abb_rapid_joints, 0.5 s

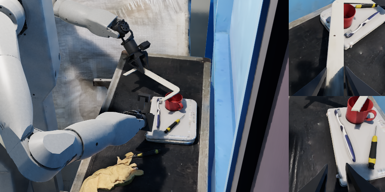R joints -47 -62 85 110 -46 -14 15, 466 -107 86, 28 72 -63, 94 -35 2, 32. L joints -5 55 -20 -117 36 40 17, 484 202 120, 48 -53 -70, -73 -68 1, 32. Camera 384 -1293 1139, 5 79 -62, 100 -7 0
T_ROB_R: MoveAbsJ [-46.8,-62.3,85.1,109.9,-46.2,-14.1,14.9], vmax, fine, tool0;
T_ROB_R: g_MoveTo 31.5;
T_ROB_L: MoveAbsJ [-4.8,54.7,-20.3,-117.0,35.6,39.8,16.8], vmax, fine, tool0;
T_ROB_L: g_MoveTo 31.9;

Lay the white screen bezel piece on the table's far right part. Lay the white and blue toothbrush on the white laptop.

T_ROB_R: MoveAbsJ [-39.3,-70.2,83.1,115.4,-48.3,-7.8,6.8], vmax, fine, tool0;
T_ROB_R: g_MoveTo 31.9;
T_ROB_L: MoveAbsJ [4.6,51.0,-29.5,-115.7,33.9,42.2,16.8], vmax, fine, tool0;
T_ROB_L: g_MoveTo 0.0;
